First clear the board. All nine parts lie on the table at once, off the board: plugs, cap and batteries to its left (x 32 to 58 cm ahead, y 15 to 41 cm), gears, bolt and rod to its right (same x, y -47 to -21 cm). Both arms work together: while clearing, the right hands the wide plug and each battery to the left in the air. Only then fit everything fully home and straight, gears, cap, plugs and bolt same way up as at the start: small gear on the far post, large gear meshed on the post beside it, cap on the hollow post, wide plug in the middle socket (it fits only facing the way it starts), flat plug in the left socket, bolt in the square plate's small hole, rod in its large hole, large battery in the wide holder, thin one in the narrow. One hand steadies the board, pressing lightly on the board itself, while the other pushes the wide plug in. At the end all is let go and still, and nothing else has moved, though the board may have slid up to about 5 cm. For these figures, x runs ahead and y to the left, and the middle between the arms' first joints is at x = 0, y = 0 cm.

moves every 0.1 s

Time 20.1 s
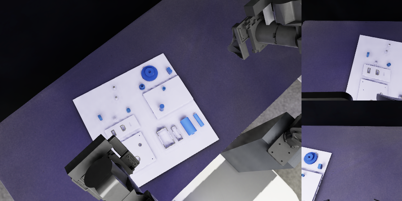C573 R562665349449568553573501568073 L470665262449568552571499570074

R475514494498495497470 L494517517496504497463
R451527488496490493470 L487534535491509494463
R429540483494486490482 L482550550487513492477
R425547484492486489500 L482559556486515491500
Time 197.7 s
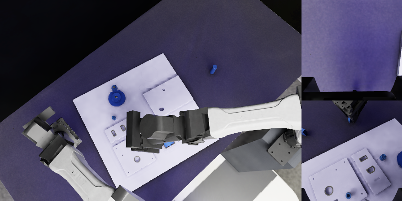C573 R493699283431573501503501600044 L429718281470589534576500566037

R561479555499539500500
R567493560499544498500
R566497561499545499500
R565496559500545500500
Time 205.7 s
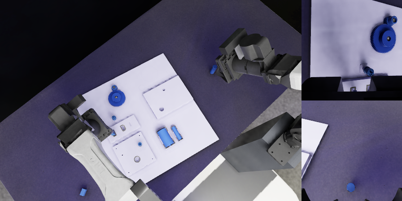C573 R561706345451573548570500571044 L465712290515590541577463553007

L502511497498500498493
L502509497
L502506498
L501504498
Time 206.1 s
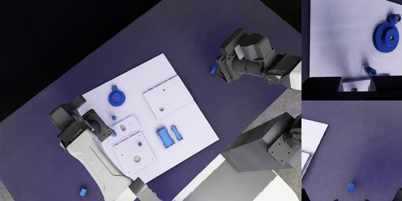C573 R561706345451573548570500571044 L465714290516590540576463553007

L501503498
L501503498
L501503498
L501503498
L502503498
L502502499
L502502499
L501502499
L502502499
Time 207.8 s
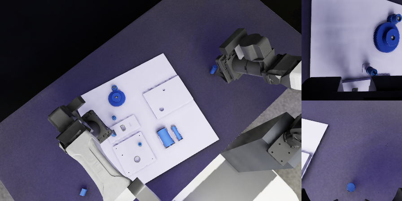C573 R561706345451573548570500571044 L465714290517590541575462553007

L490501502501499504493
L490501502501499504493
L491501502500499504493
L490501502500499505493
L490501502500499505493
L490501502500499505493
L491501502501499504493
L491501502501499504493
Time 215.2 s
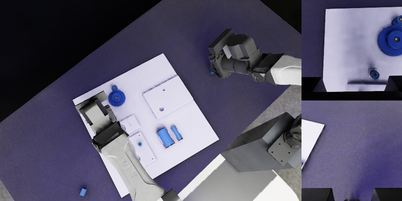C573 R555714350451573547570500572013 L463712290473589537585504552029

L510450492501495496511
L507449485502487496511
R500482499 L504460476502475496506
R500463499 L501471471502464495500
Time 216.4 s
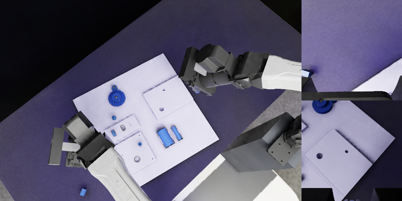C573 R533698322450585515524497597013 L453702269453588497496502600041

R441496440497462492490 L498486465503451497500
R441496439497464493490 L497488467503451497500
R442497439498476496490 L498493466502451496500
R443498438498486499490 L500497464501451494500
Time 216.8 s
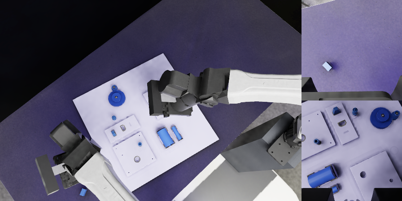C573 R517698304456590497492499600013 L448700261456588480456498590041

R444498439499495501490 L501497464501451494500
R441498441 L502495465501450495500
R438497443500504504490 L504496468501451495500
R438498444500505504490 L505498470501452495500
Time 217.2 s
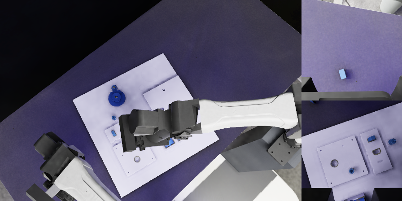C573 R498697279458590492483501598013 L443702250473588461416498554041

R447510453500505503490 L509509478501466495500
R457521462500505502490 L512519486501479495500
R476530481500505500490 L515515495502490495500
R486531494500505500490 L513508500502494496500
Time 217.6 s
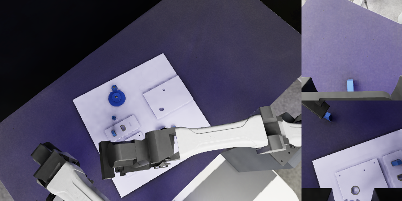C573 R487702266457590491483501598013 L444707244483588455406499535041

R490523503500505502490 L509500504503497497500
R487518504500504505490 L508496505504497497500
R483512503500503507490 L510496504503498496500
R480506503500502508490 L511496504503498496500
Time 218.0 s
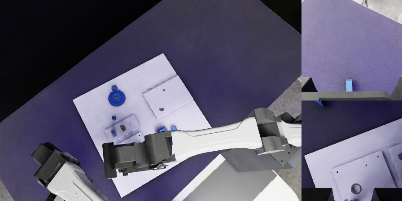C573 R490710266463593493485501599013 L443708245483588455406498533041

R478499502500502509490 L511496503502499496500
R479498502499502509490 L509495502502499497500
R481499502499502508490 L506495501
R481499502499502508490 L503495502
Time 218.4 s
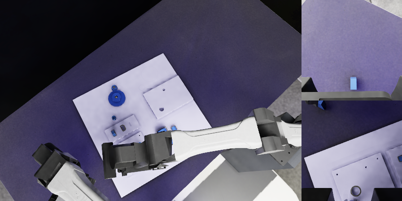C573 R489709266461592493485501599013 L446708245487589456405501532041

R482499502500502508490 L501495502
R485500502500502507490 L499495502
R489500502500501505490 L498495502
R493500501 L498495502
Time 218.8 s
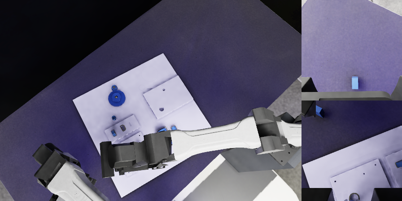C573 R485710266456590493486501599013 L446708245487589456405502531041

R495498501 L497495502
R498499500 L498496502
L498497501
hold
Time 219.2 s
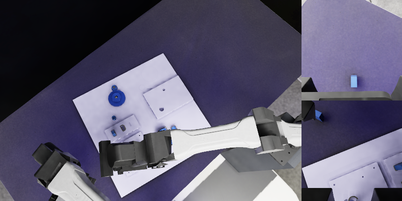C573 R484709266455589493487501599013 L446707246486589457405500532041

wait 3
R501500501
R501500502
R501501502
R501501502500501499490
R501501502
R501501502
R502504502
R502507501500500498490
R502510501500500497490
R503513500500500496490
R503513500500500496490
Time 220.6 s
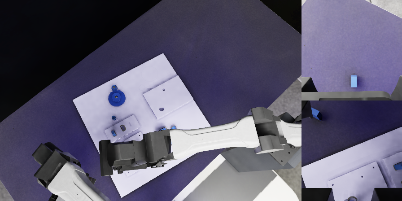C573 R484711267456590494487500599013 L446707246486589457405500532041

R502509500
R501504500
R501504499
R501504499
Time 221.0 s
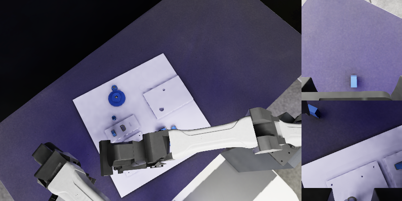C573 R485712267457590494487500599013 L446707245486589457405500532041

R501504499
R501504499
R502504499
R502503500
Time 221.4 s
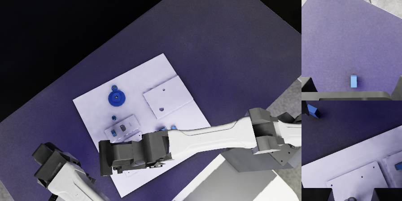C573 R484712267457590494487500599013 L446707245486589457405500532041

R502503500
R502503500
R502503500
R502503500
R502503500
R502503500
R502503500
R502503500
R502503501
R502503500
R502503500
R502503500
R502503500
R502503500
R501503500
R502503500
R502503500
R501503501
R500502500500500500490
R498502500
R496502500500500502490
R495502500
R493502499500500503490
R492502499500500504490
R493501499500500503490
R494498499500500503490
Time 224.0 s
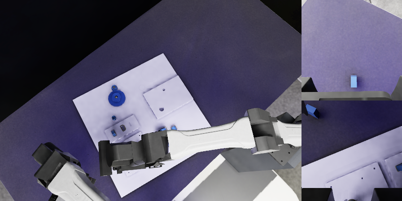C573 R484713267457590494487500599013 L446707245486589457405500532041

R494498499500500503490
R494498499500500503490
R494498499500500503490
R494498499499500503490
R494498499499500503490
R494498499499500503490
R495498499499500507490
R496498500499500511490
R497498500499500514490
R497498500499500515490
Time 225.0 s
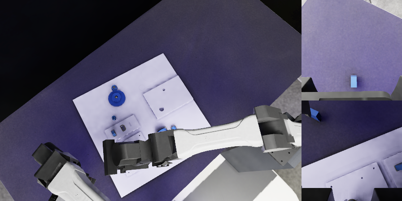C573 R484713267449586493487500599013 L446707245486589457405500532041

R497498500498499514490 L498510495
R498497500498499514490 L496519491
R498497500498499514490 L495524489500501500500
R499496500499499515490 L492523490
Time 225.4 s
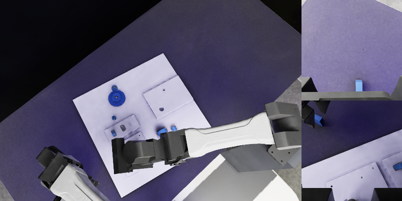C573 R485713267438578492487501599013 L447712243488589456405503532041

R499497500499499511490 L489518494501501502500
R499498500500500507490 L489515497502501503500
R499499500500500503490 L490511500501502503500
L492510499
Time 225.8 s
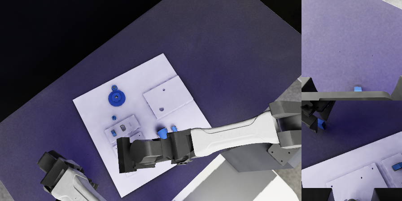C573 R485713267434574491487501599013 L446716242487589457405501532041

L493506499
L494505499
L496505498
L497505497
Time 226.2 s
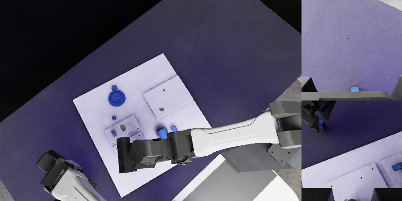C573 R485713267434574491487501599013 L445716242485589457406500533041

L498505497
L499505498
L500504499
L500503500
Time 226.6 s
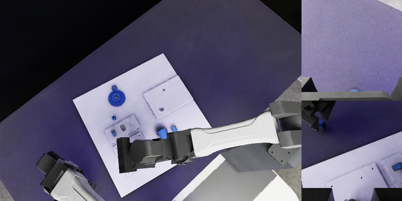C573 R485713267434574491487501599013 L444717241485589457406500533041

hold
hold
hold
hold
R500499500500499502528 L500500500500499500460
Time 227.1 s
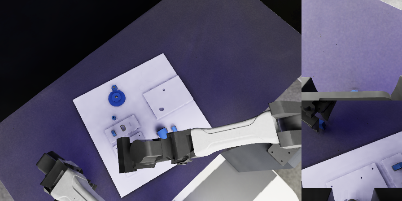C573 R485713267433574491487501599014 L444717241485589457406500534034

R500499500500499502528 L500500500500499500460
R500499500500499502525 L500499500500499500474
R495491500500499504500 L500499500501499500491
R494478499500500504500 L500499500501500500491
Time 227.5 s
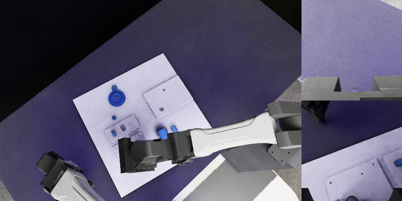C573 R487715268435576491487501599040 L445717241485589457406501533010

R494468500500500504500 L500499501500500500491
R494457500500500504500 L500480501
R493447500500499505500 L501461500
R490437499499499507500 L503449507502504500491
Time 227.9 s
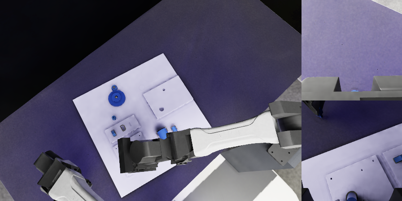C573 R488714268439579492487500599040 L444713241486589456406501533010

R488429499499500509500 L508445511503508500491
R491428514499505506500 L515455518505521499491
R495429529498511503500 L521465524507532497491
R501440554497521496500 L525478533508541496491
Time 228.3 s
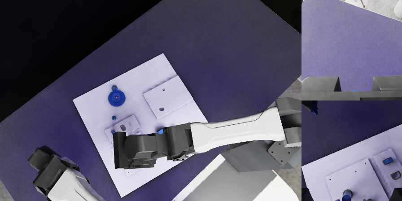C573 R487704272442581494492502600040 L446702245479590462413501549010

R508455572497528490500 L525488538510546495491
R514472582497532484460 L523493541511547496491
R521491583497534478460 L520492544512548497491
R528502578497529478474 L519490546513548498491
